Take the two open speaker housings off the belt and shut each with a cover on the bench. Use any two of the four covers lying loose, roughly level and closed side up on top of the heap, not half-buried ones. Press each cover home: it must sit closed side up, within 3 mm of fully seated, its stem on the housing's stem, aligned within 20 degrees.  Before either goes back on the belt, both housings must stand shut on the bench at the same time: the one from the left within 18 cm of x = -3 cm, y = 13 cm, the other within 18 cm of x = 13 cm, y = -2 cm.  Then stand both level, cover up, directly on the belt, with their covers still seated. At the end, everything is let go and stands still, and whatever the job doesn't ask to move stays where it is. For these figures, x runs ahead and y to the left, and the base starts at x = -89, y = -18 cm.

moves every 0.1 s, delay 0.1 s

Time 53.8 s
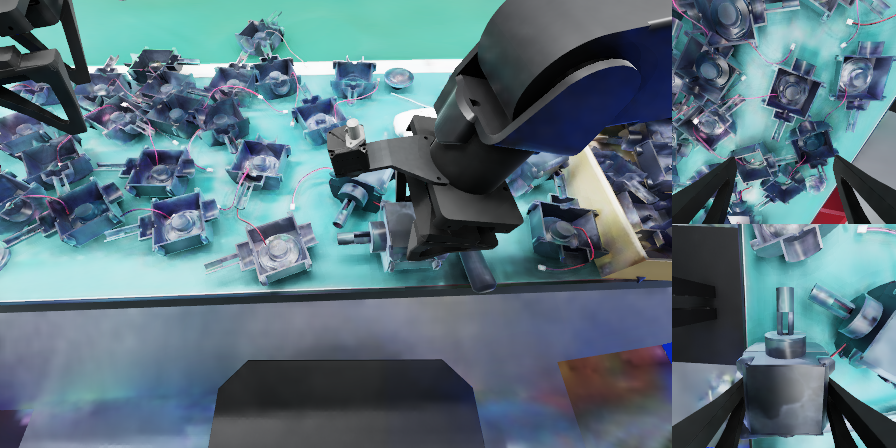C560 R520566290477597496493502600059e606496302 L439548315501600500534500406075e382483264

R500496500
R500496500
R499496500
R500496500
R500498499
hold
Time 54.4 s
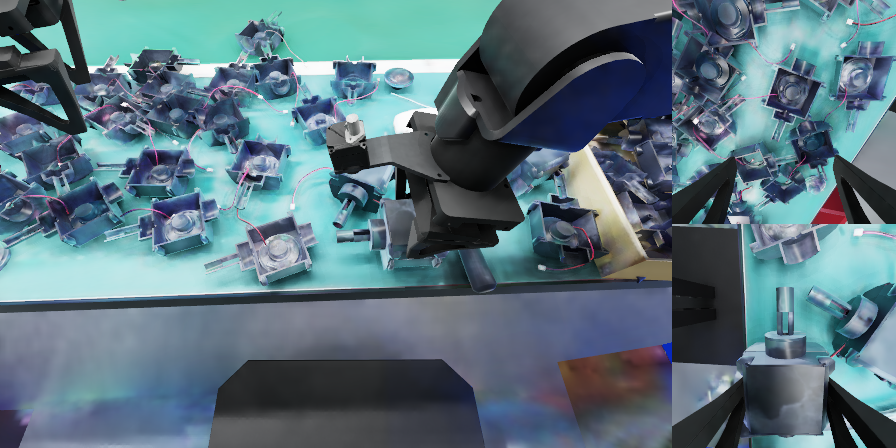C560 R520565290477597497493502600059e606496301 L439548315501600500534500406075e382483264

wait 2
R500502500
R500505500
R500507500
R501509499
R501509499
R501509497
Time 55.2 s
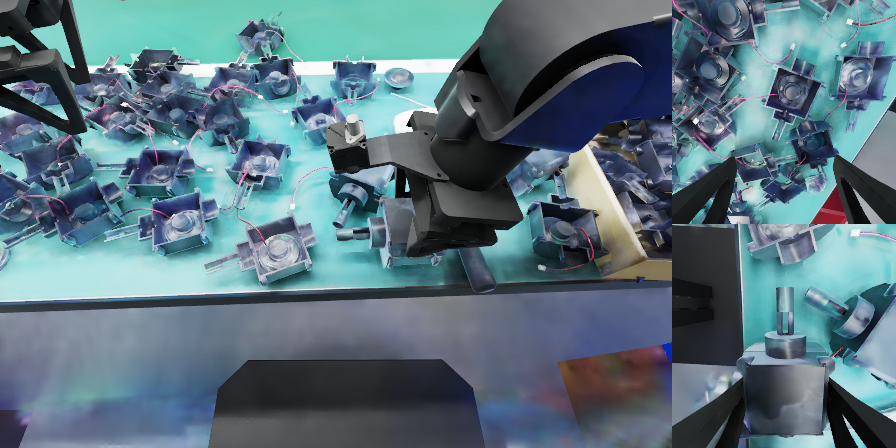C560 R520565291477597498493500600059e606496302 L439548315501600500534500406075e382483264

R500507498
R500506498
R500505498499499500518
R500505497499499500518
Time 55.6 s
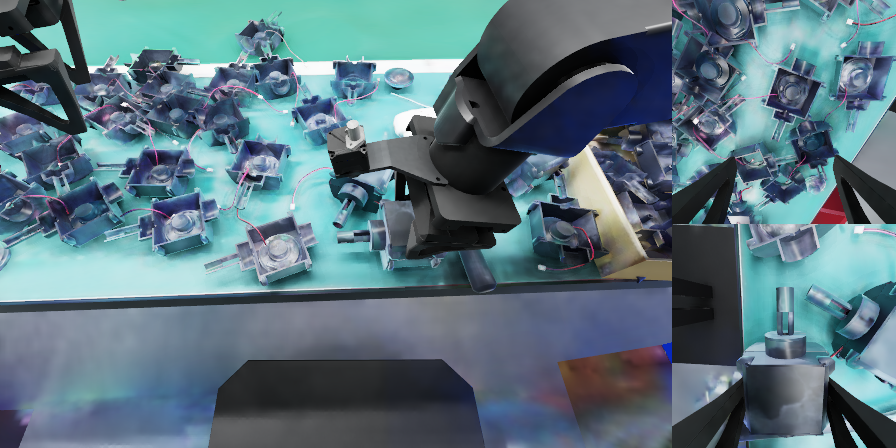C560 R520566291477597498493501600060e605497302 L439548315501600500534500406075e382483264

R501505498499499499514
R501504498
hold
hold
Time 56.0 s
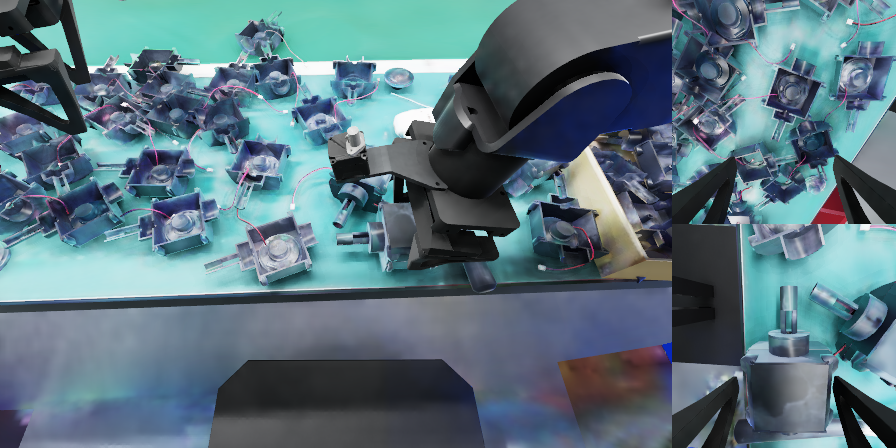C560 R520567290477597497492502600075e606497302 L439548315501600500534500406075e382483264

hold
R499492500
R500484501
R502470503
R504458508503501501500
R509463514503509501500
R515475516501518501500
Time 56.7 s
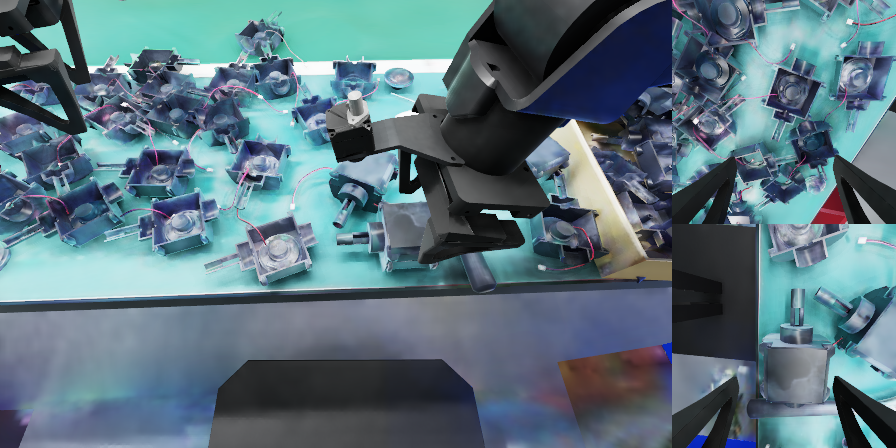C560 R521558289479598495492503600075e607492299 L439548315501600500534500406075e382483264

R521484515499520500500
R523485514500519500500
R524486515500520500500
R525487514499520499500
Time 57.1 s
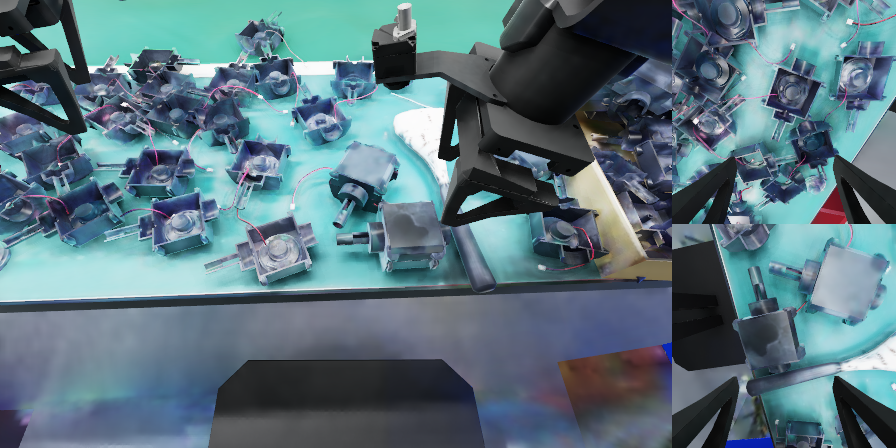C560 R528553295479598499519505598075e615489292 L439548315501600500534500406075e382483264

R525487514499520499500
R525487514499519500500e517486476
R525487515499520500500e516486476
R527488519500522498500
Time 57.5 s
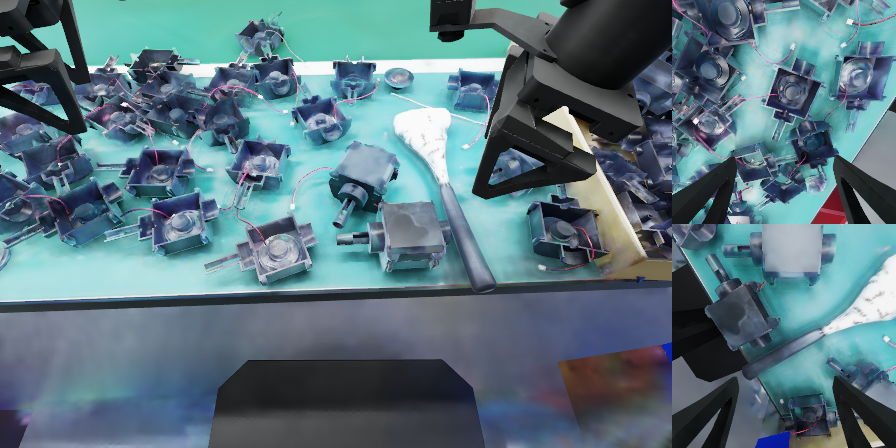C560 R537550300481598501544507590075e621487285 L439548315501600500534500406075e382483264

R525490517499521499500
R526490515498520500500
R526489516499521500500
R527490517499522500500e510491481
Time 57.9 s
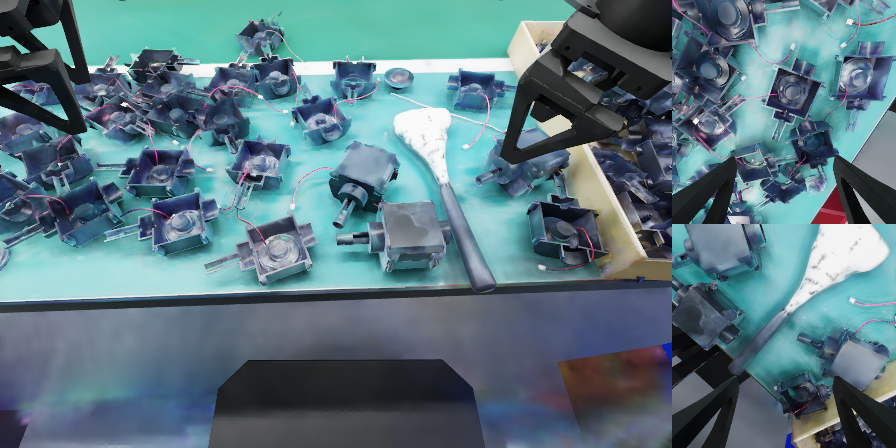C560 R547548306484599504567508574075e626484279 L439548315501600500534500406075e382483264

R525491515499520500500e507490483
R527490516499521499500
R526492515499521500500
R525492516499521500500
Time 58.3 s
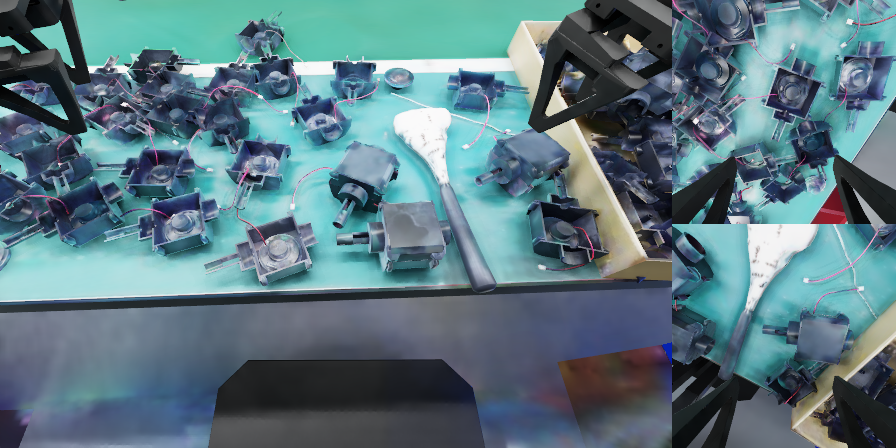C560 R556546312488599506585507552075e628482274 L439548315501600500534500406075e382483264

R525492515498521500500
R525492516499520500500
R526493515499521500500
R527494514499521500500
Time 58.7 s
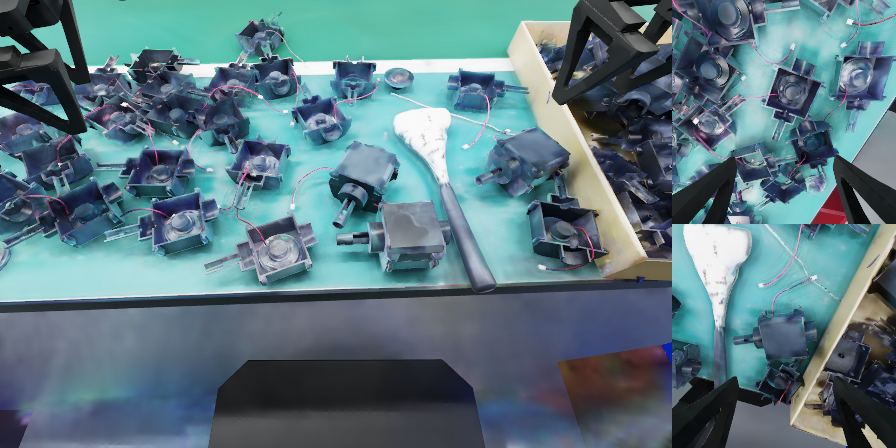C560 R565546318492599506596506527075e629482272 L439548315501600500534500406075e382483264

R526495515499521500500
R526494515499521500500
R526494515498521500500
R526494515498521500500
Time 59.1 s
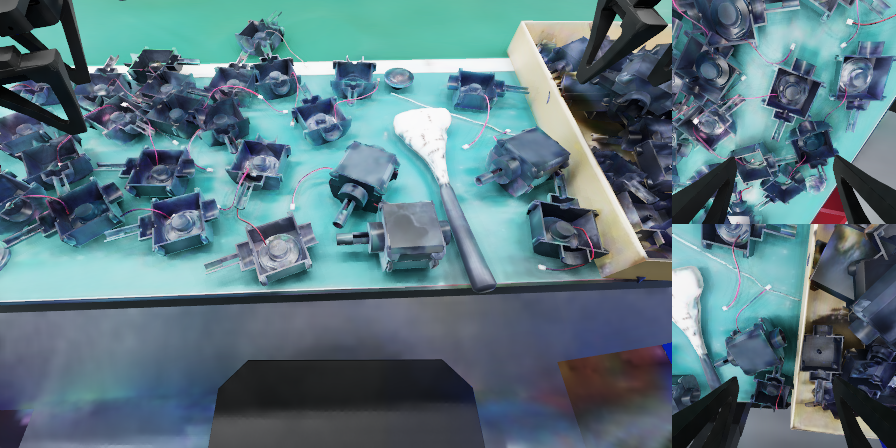C560 R575546324496600505600504499075e630482272 L439548315501600500534500406075e382483264

R526494515499521500500
R525494515499521500500
R523494514499519500500
R521495513499517500500
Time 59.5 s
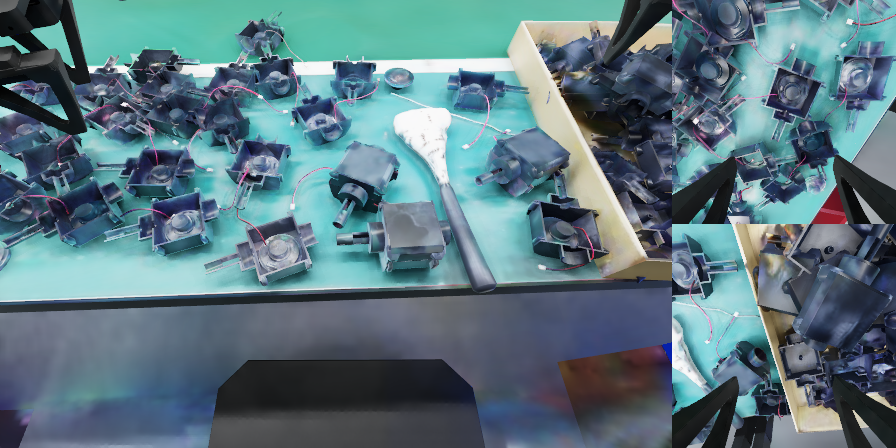C560 R585545329499600503596502471075e629482272 L439548315501600500534500406075e382483264

R514496510499513501500
R510496508499510501500
R509496507500509500500
R508497506500508500500
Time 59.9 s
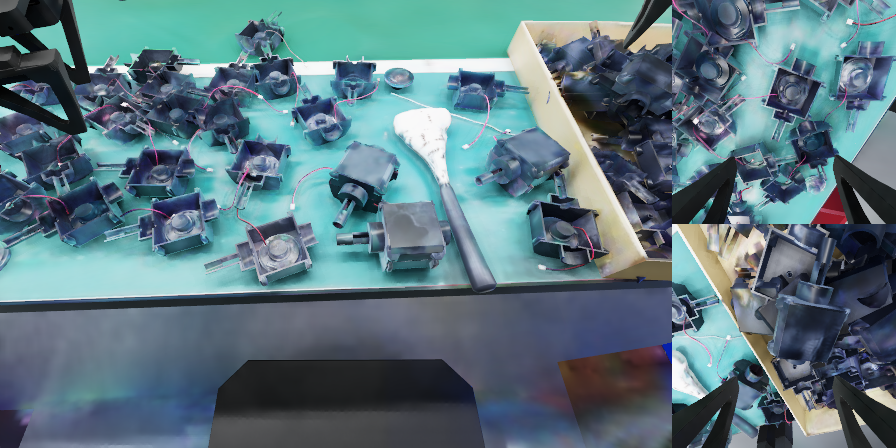C560 R591544333500600502589501454075e629482272 L439548315501600500534500406075e382483264

R506498504499506501500
R504499502499505501500
R504499502499505501500
R504500503498505501500
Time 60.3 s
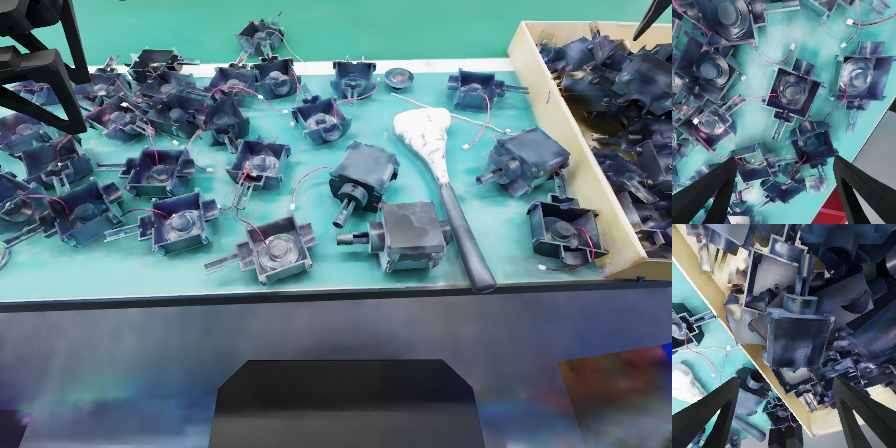C560 R593544334500600502585501448075e628481273 L439548315501600500534500406075e382483264

R506500504499506500500
R504500502499505500500
hold
hold
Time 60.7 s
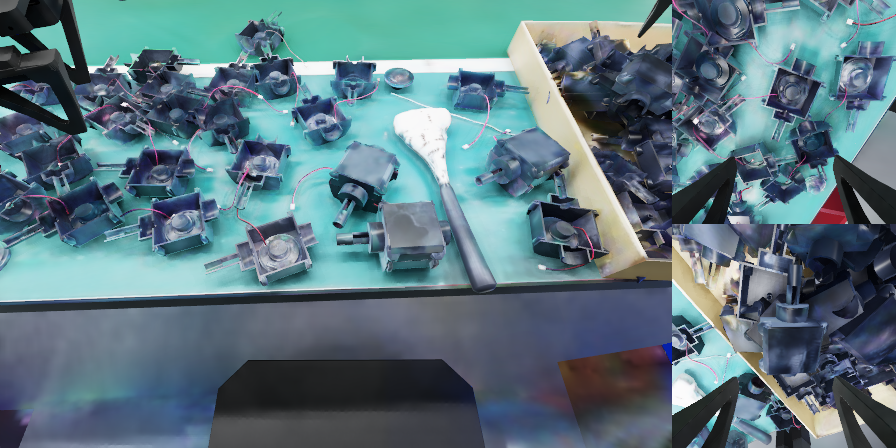C560 R595544336501600502582500443075e628481274 L439548315501600500534500406075e382483264

hold
hold
hold
hold
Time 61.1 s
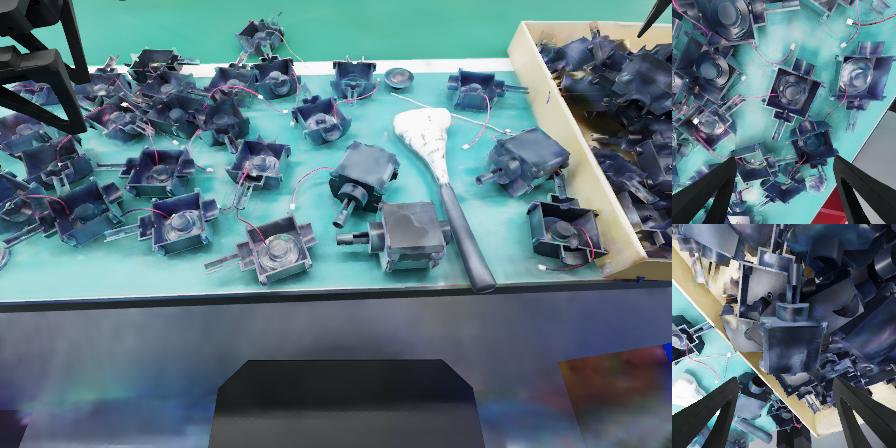C560 R595544336500600501582500442075e628481274 L439548315501600500534500406075e382483264

R504506502500502501500
R508512503500504501500
R508518502499503501500
R505515501
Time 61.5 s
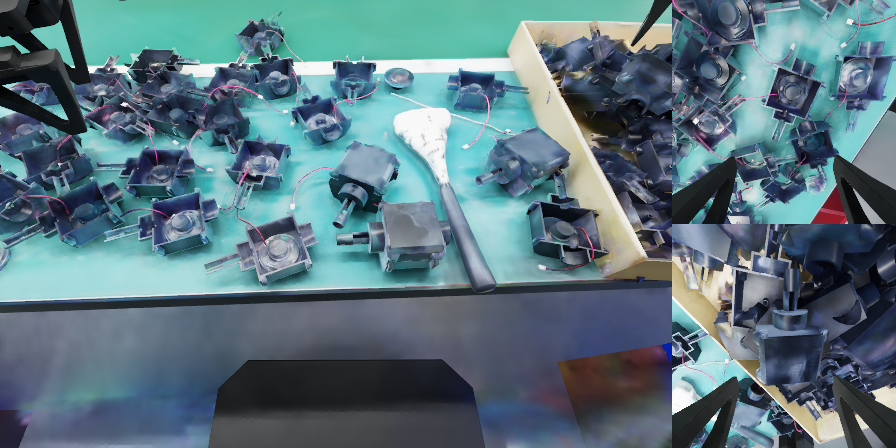C560 R596547336501600500580499440075e628483275 L439548315501600500534500406075e382483264

R504513500501502501500
R505509499
R503508498
R503506498
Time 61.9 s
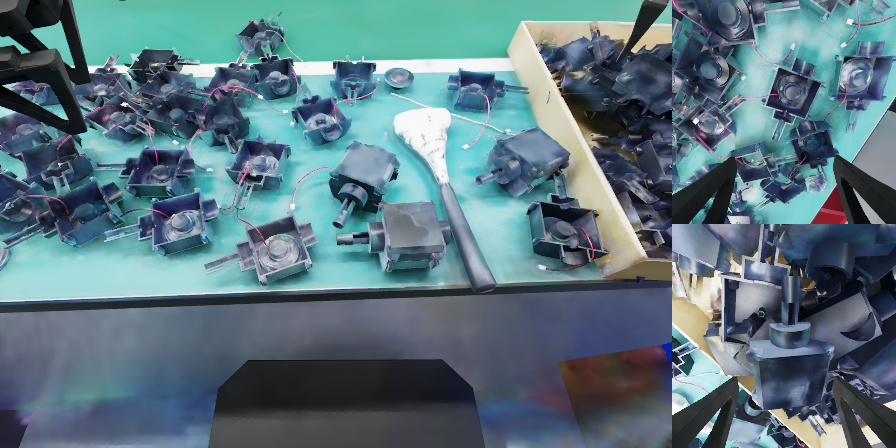C560 R597553337501600500580499440075e628487276 L439548315501600500534500406075e382483264

R502506498
R502505497
R502505497e506510497
R502505497e506511497
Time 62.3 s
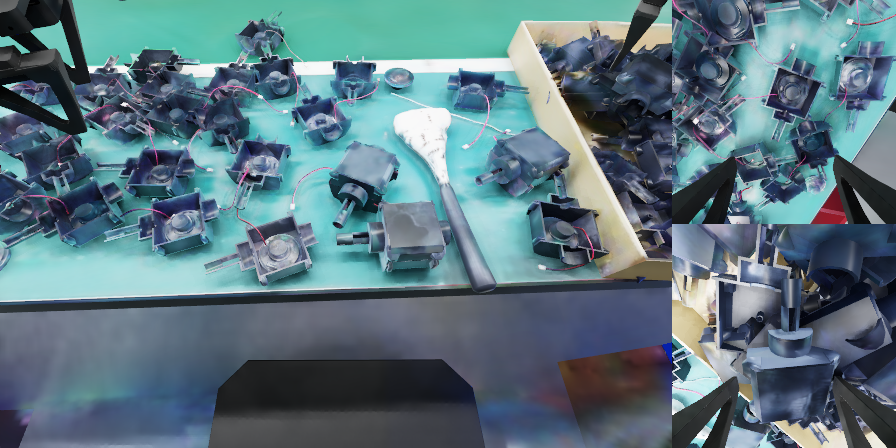C560 R597555337501600500580500439075e629489277 L439548315501600500534500406075e382483264

R503506498
R502502498
R502499498
R503498498
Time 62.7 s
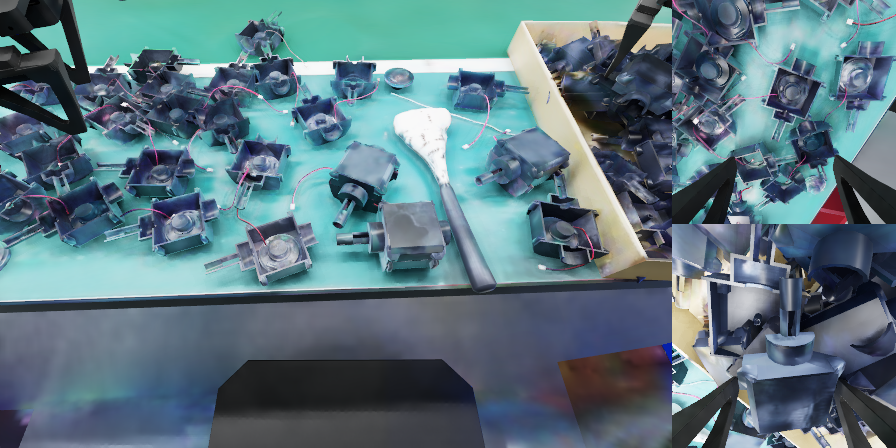C560 R597557337500600500579500439075e630491277 L439548315501600500534500406075e382483264

R503498498
R503498499
R503498499
R501498499
hold
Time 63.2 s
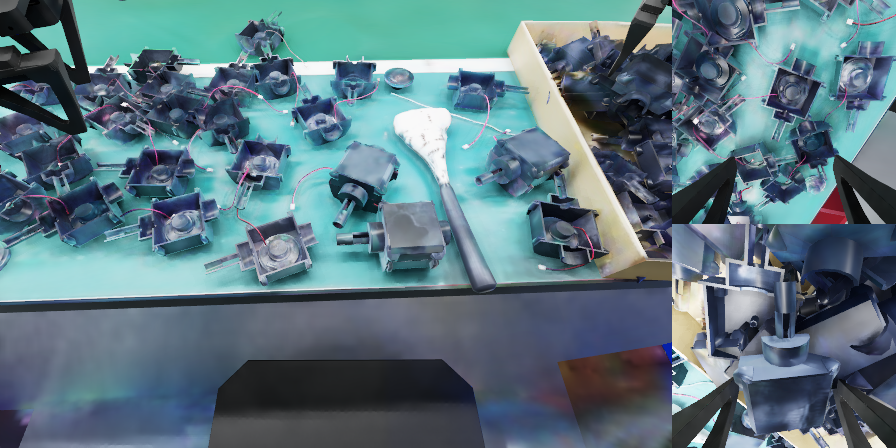C560 R598557337500600500579500438075e630492277 L439548315501600500534500406075e382483264

hold
hold
hold
hold
R500499500500500500477
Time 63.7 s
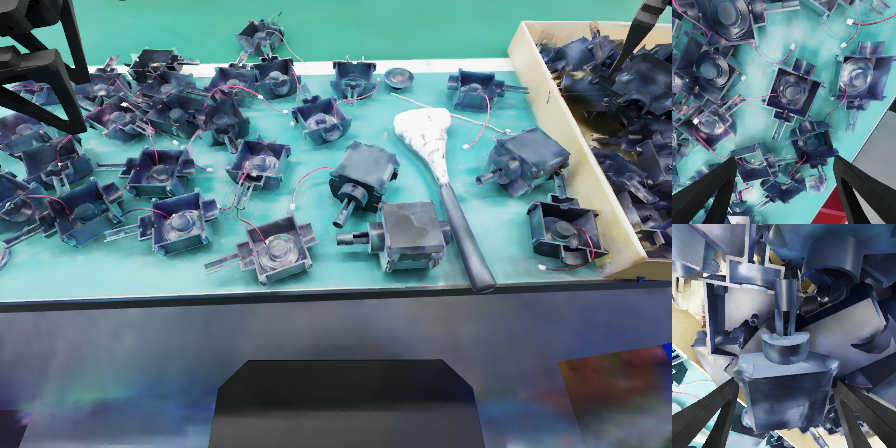C560 R598557337500600501579501439075e630492276 L439548315501600500534500406075e382483264

R500499500500500500477
R500499500500500500487
R500500500500500500492
R500500500500500500492
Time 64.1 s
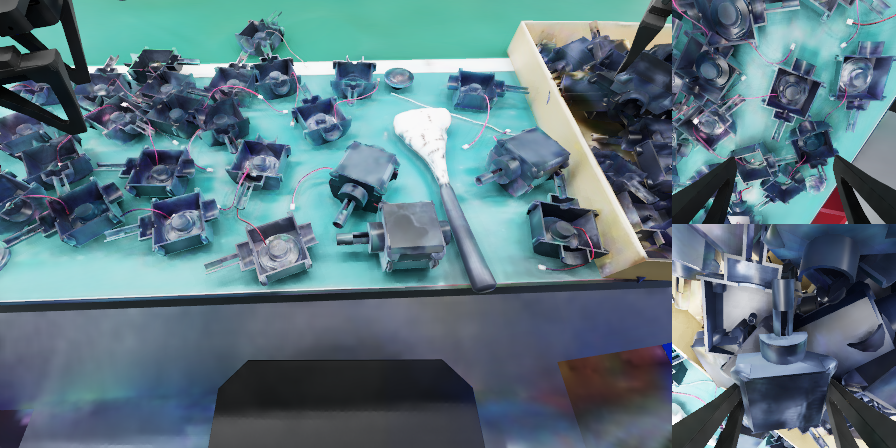C560 R598557337500600501579501439060e630492276 L439548315501600500534500406075e382483264

R500500500500500501492
R500498500
R501496499
R500494500
R500493500
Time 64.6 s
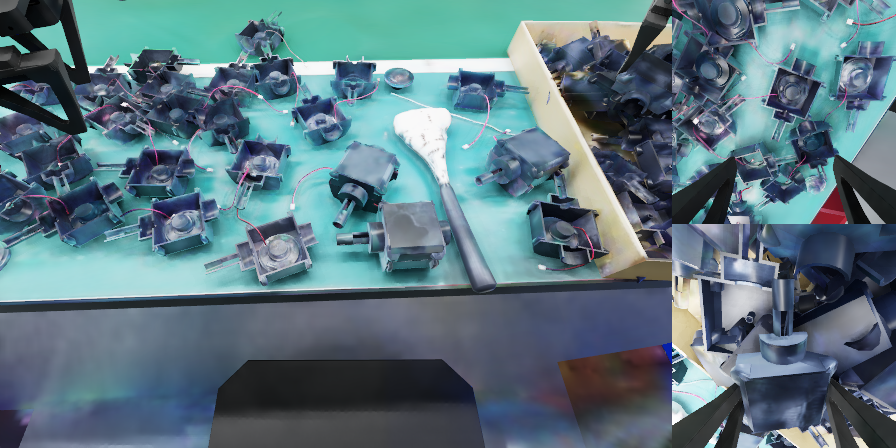C560 R598556336499600500579501438060e631492276 L439548315501600500534500406075e382483264

R500490502
R500490501
R499487502500500499460
R498485502
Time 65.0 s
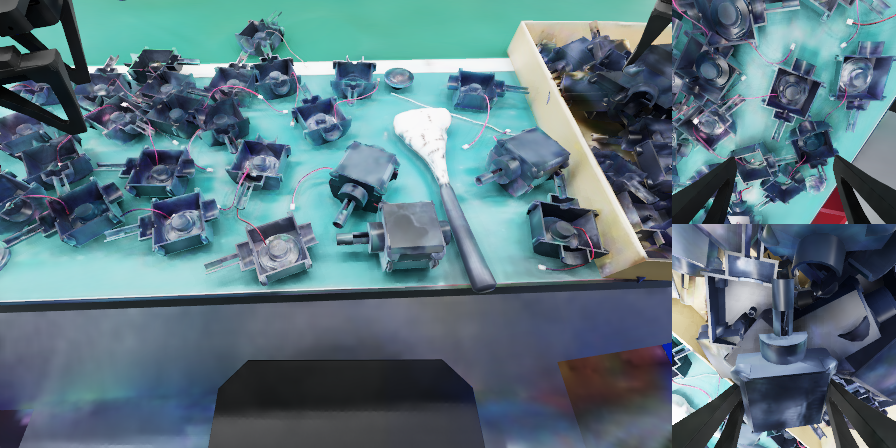C560 R598553336498600500579501438060e630490275 L439548315501600500534500406075e382483264

R497479503
R494476504
R486476502502495498490
R480480499502491498490
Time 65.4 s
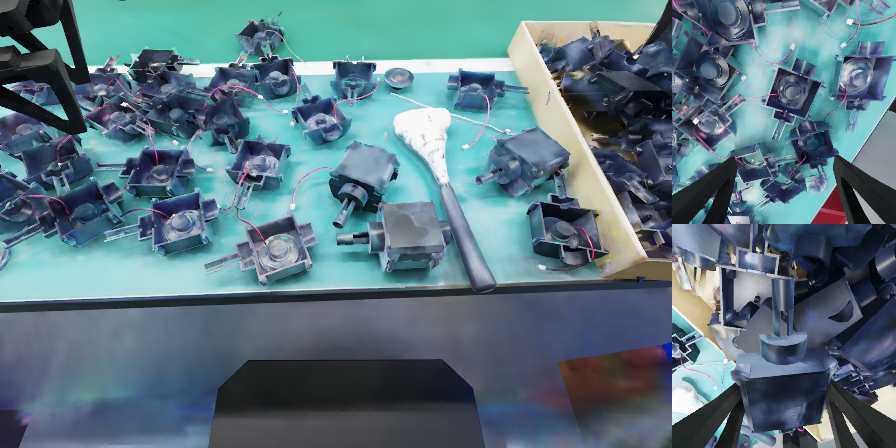C560 R597546336498600500579501439060e629485274 L439548315501600500534500406075e382483264

R470489491501484498490
R464496488501480497490
R461499485500478497490
R460498485500478498490e488488508
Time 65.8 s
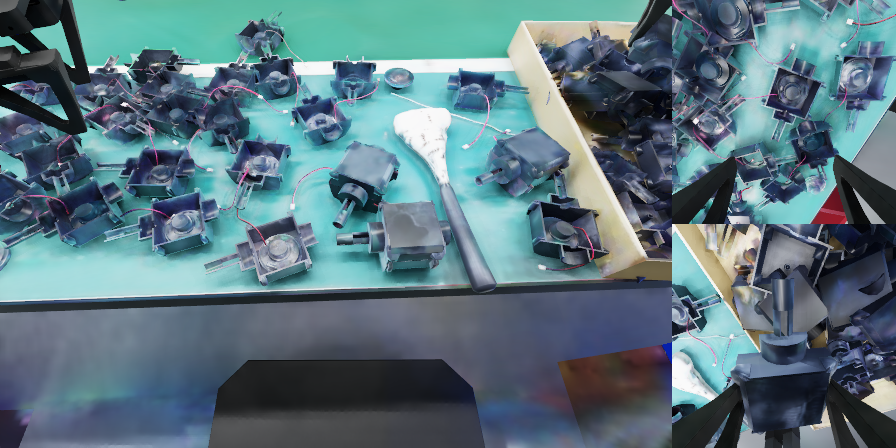C560 R587544332500600500589500455060e627482275 L439548315501600500534500406075e382483264

R460496486502478498490
R461496485501479498490
R461501484500478498490
R461501485500478498490
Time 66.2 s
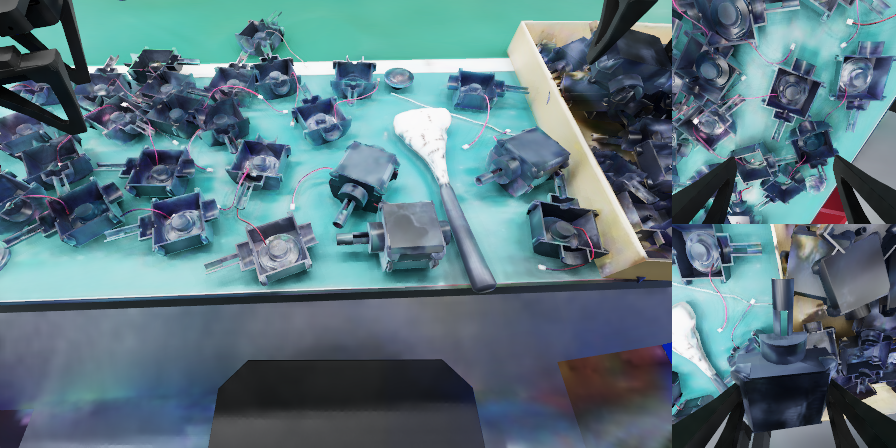C560 R573543326502600502598499481060e624479277 L439548315501600500534500406075e382483264

R464503485500479497490
R468503487501479498490
R471504487500478498490
R473505488500479498490
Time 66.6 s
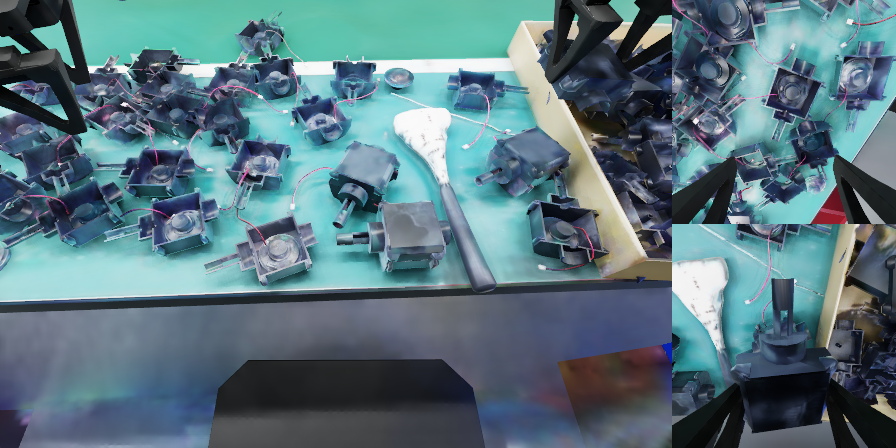C560 R561544321503600504600497509060e619477281 L439548315501600500534500406075e382483264

R472507488500479497490
R472508488500479497490
R472508488500479498490
R472508488499480498490
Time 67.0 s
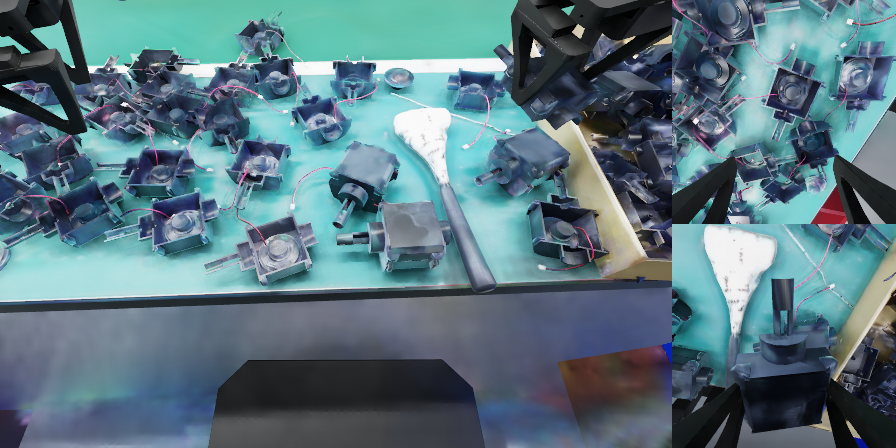C560 R551545317504600507593494537060e614475285 L439548315501600500534500406075e382483264

R473508487499480498490
R472509488500479498490
R472509487500479498490
R472509487499479498490
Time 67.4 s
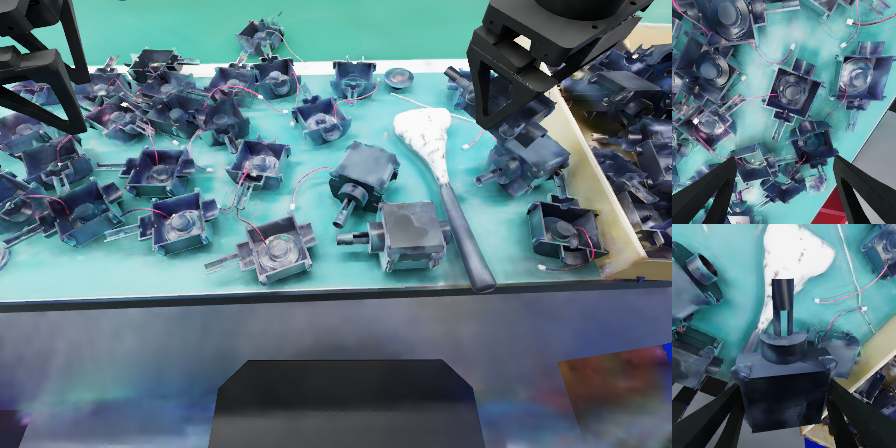C560 R542548313504600509579492560060e608475290 L439548315501600500534500406075e382483264

R472508487500479498490e473491513
R473508488500480498490e472489512
R476508487500480496490
R475505488501480497490
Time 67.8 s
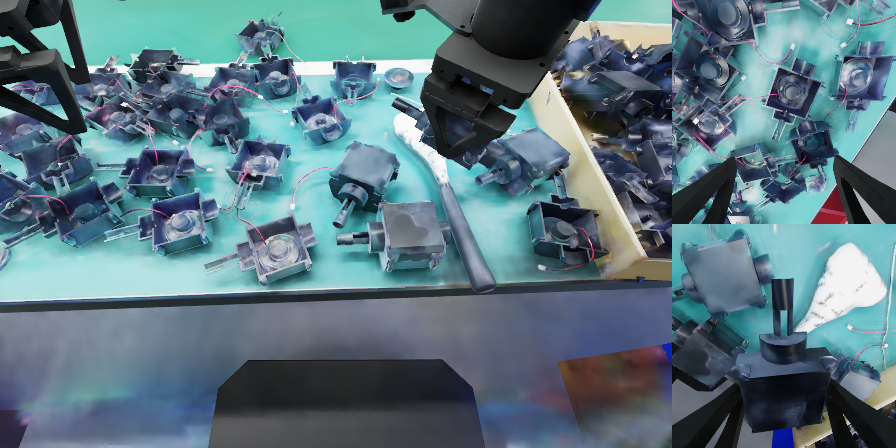C560 R531551308503599510559491580060e600473295 L439548315501600500534500406075e382483264

R474505488501480497490
R474506488500480497490
R471507487500480498490
R469508487500481498490
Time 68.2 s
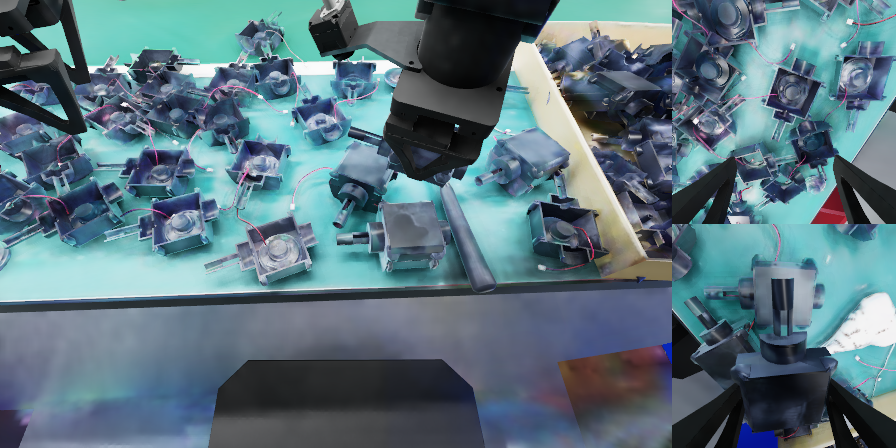C560 R522552304503599512534487593060e590471299 L439548315501600500534500406075e382483264

R466509486500480498490e460497512
R465509487500480498490e459497511
R467507491501482498490
R466506493501483499490
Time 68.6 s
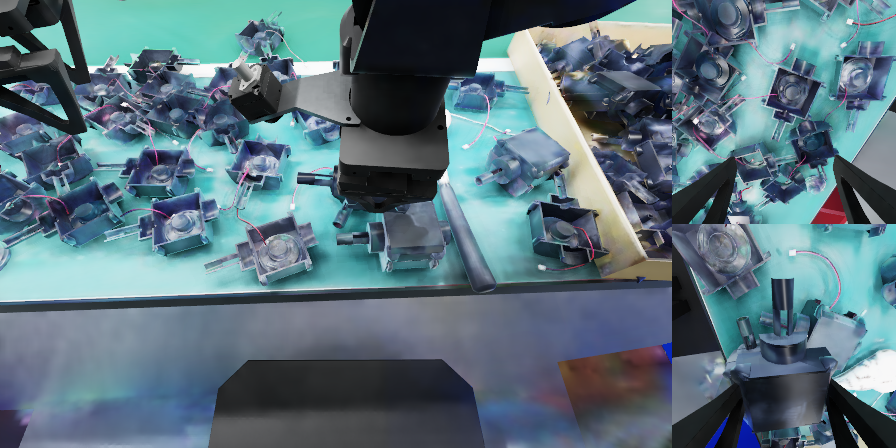C560 R510555297502599513505486599060e577470303 L439548315501600500534500406075e382483264

R467507492500483498490
R469506492500485499490
R475504495500489500490
R480504496500492500490
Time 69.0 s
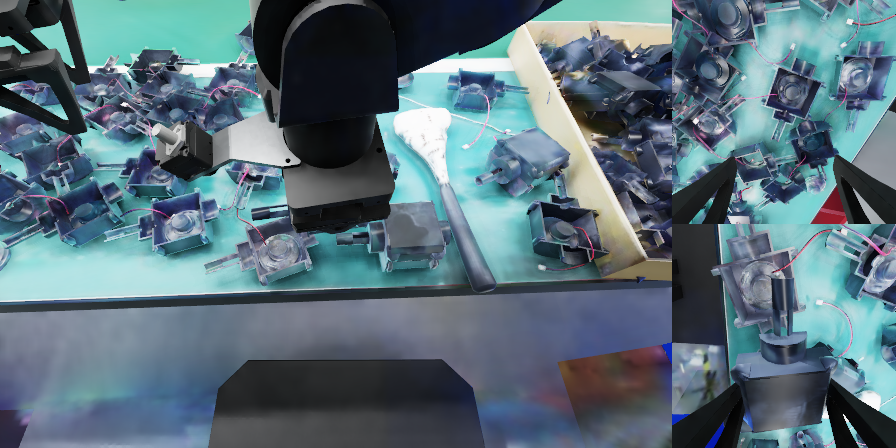C560 R500557293501599514481486597060e565471305 L439548315501600500534500406075e382483264

R482503498500493500490
R483503497500493500490
R485503498500495500490
R488503499499497500490
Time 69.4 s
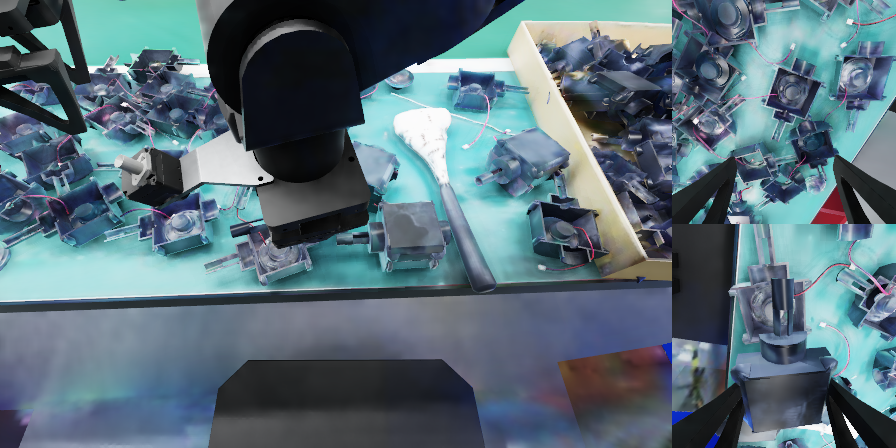C560 R495558292500599515471486595060e560471305 L439548315501600500534500406075e382483264

R488502499500497500490e486499500
R487502499500497500490e486499499
R488502499501496499490
R488501500501496500490
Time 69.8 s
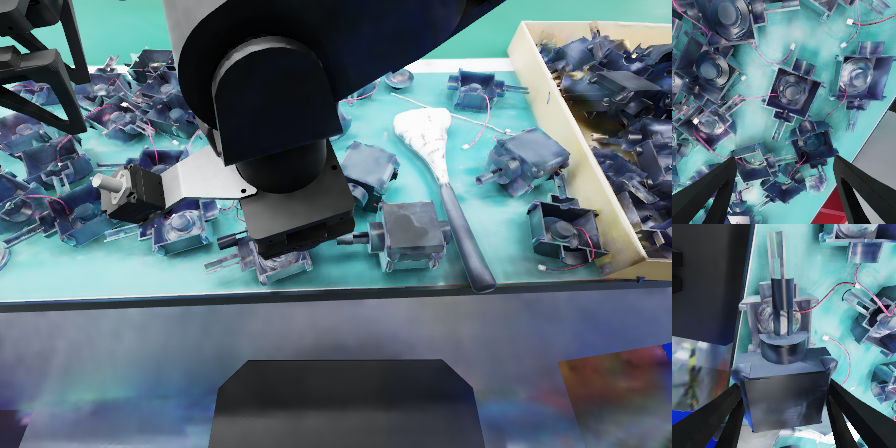C560 R492559290499599514466487593060e557472306 L439548315501600500534500406075e382483264

R491501502
R494501503
R495500503
R495500502
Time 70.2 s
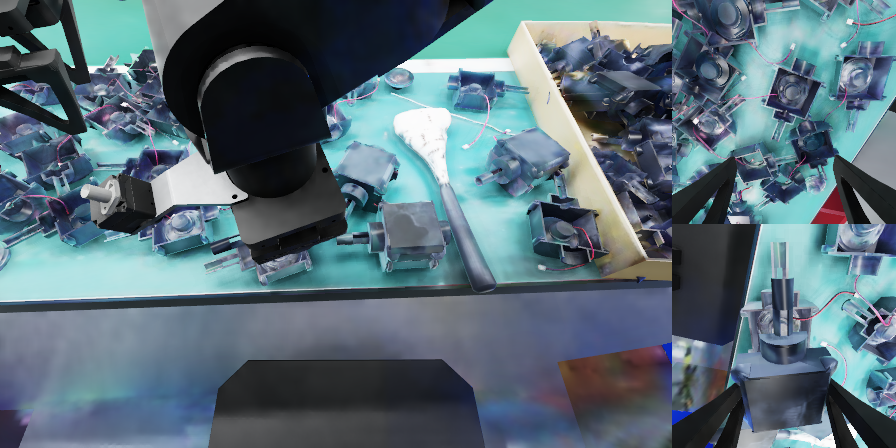C560 R491559290499599514463486592060e555472306 L439548315501600500534500406075e382483264

R495500502
R496500502
R497500502
R498500501
hold
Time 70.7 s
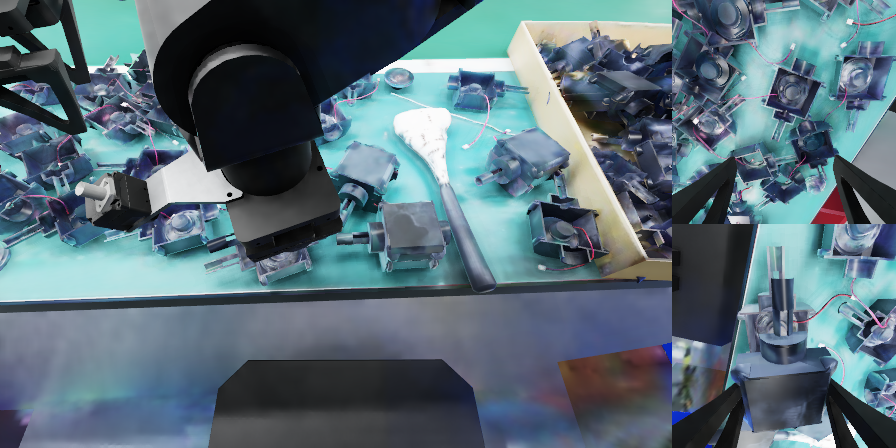C560 R490559290498599515464486592060e555472306 L439548315501600500534500406075e382483264

hold
hold
hold
R496502499
R493504497
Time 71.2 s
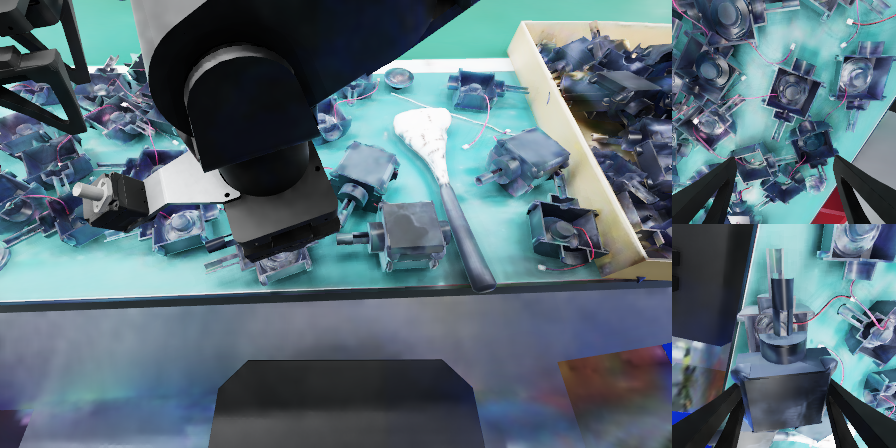C560 R490559290498599515463486592060e554472306 L439548315501600500534500406075e382483264

R492505496499499500490
R495506496
R496507498
R497509497
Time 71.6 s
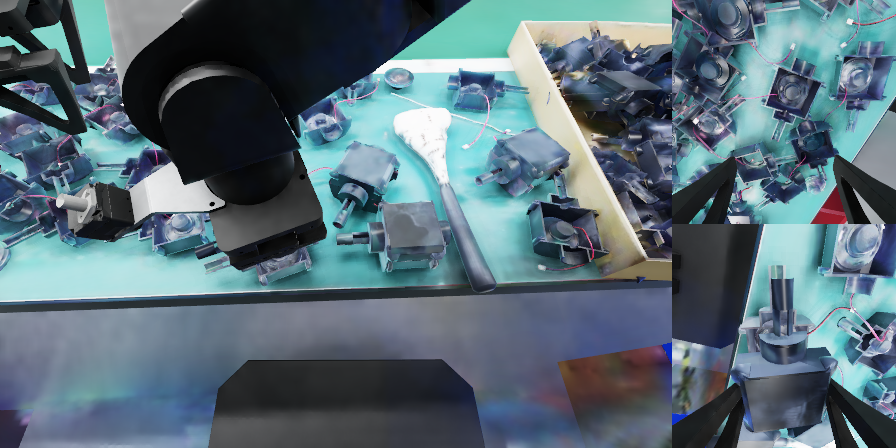C560 R487561289498599514463486592060e551472306 L439548315501600500534500406075e382483264

R497509498
R499507498
R500504499e500509505
R500503499e502507504
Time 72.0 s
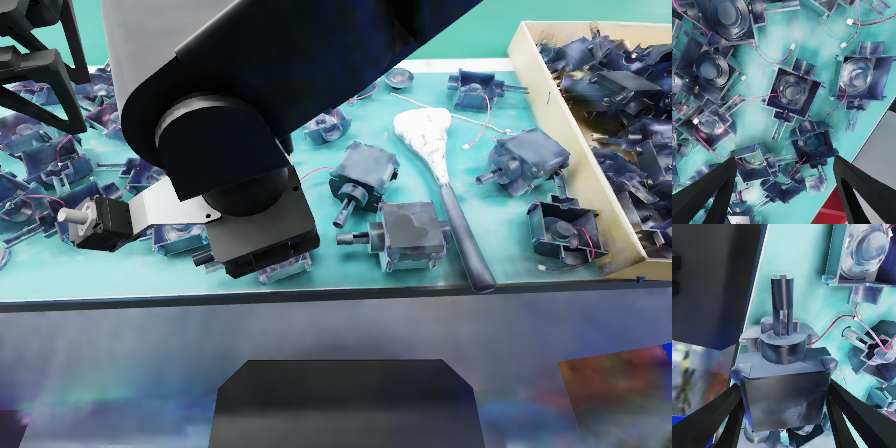C560 R486563288498599515462486592060e549474306 L439548315501600500534500406075e382483264

R500502498
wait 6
R500503500
R500505501
R501506501
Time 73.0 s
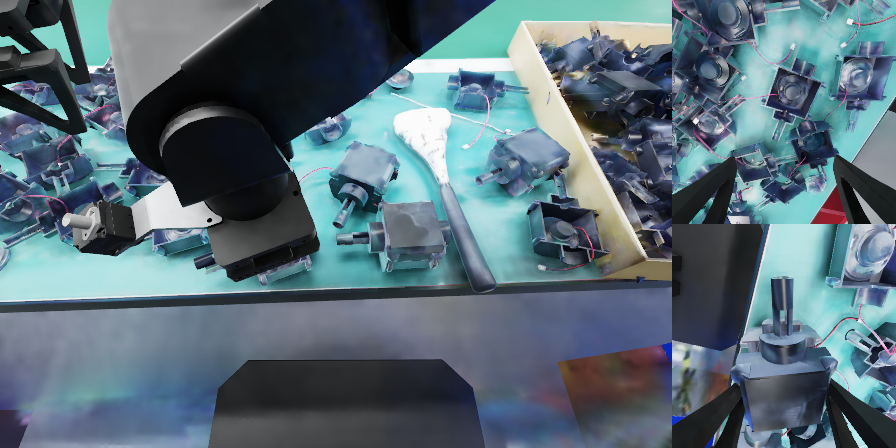C560 R486564288498599514462487592060e549476307 L439548315501600500534500406075e382483264

R501506501
R502507501
R502508501
R501508500e499510505
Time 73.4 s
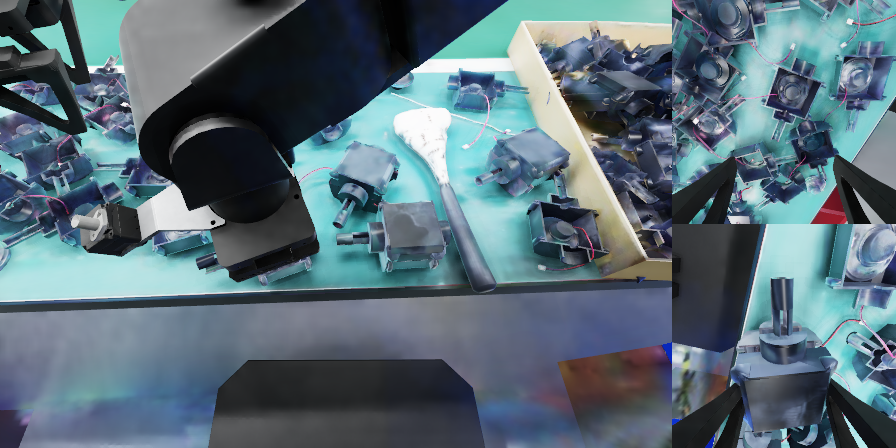C560 R486566288498599514463486592060e549478308 L439548315501600500534500406075e382483264

R501507500e499510505
R500507498
R501507500
R501504500
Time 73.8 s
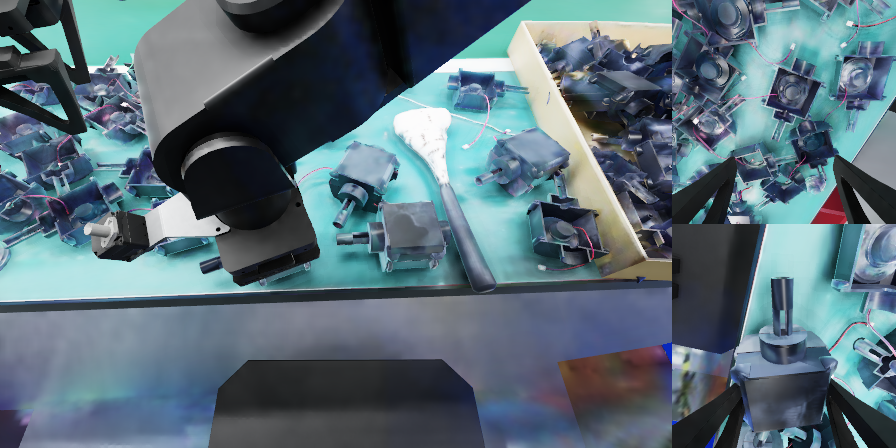C560 R486568288497599513463487592060e549480309 L439548315501600500534500406075e382483264

R501504499
R501499499
R501495499
R501491499
R501488500
R500490501
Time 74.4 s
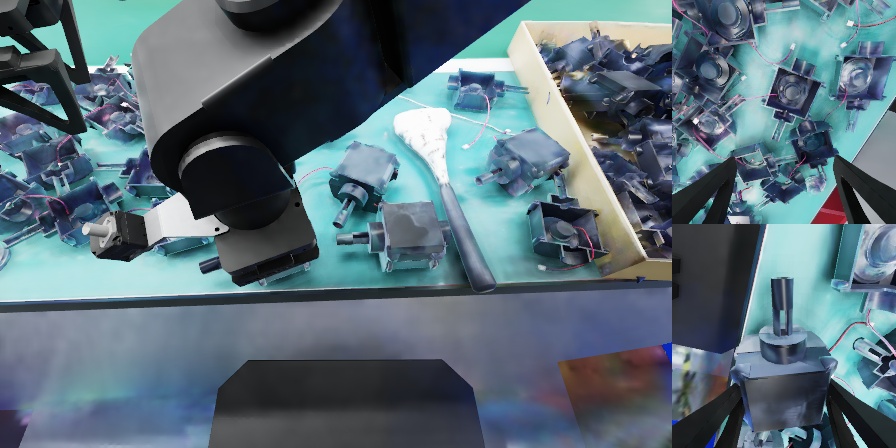C560 R486567288498599513463487592060e549480309 L439548315501600500534500406075e382483264

R501493502
R502496502
R502497502
R502496502
R502496502
R501497502
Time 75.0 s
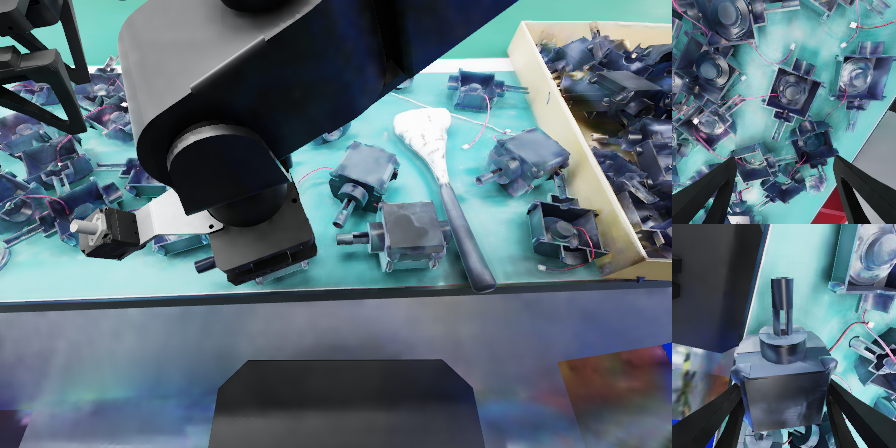C560 R485566288498599513463487592060e549479309 L439548315501600500534500406075e382483264

R501498501
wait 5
R500503500
R500506500
R501508500
R501509499
R500509499
